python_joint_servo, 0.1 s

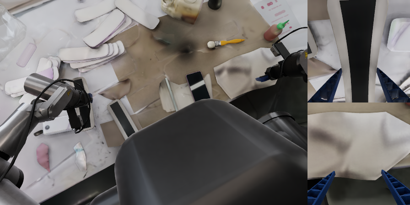R joints 33 -64 -20 -86 104 -58 70, 139 -592 67, 15 -2 -99, -9 -100 1, 101. L joints -67 50 -80 -80 -102 -64 56, 408 207 59, -1 0 -100, 24 97 0, 72. Camera 138 -11 905, 15 -8 -99, -46 -89 0
right.servo_j([0.577, -1.115, -0.341, -1.507, 1.807, -1.017, 1.214])
right.gripper.move(0.101)
left.servo_j([-1.178, 0.871, -1.393, -1.398, -1.778, -1.118, 0.976])
left.gripper.move(0.072)

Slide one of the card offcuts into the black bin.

right.servo_j([0.361, -1.158, -0.198, -1.511, 1.889, -1.067, 1.371])
left.servo_j([-1.158, 0.799, -1.380, -1.176, -1.736, -1.074, 1.114])
left.gripper.move(0.057)
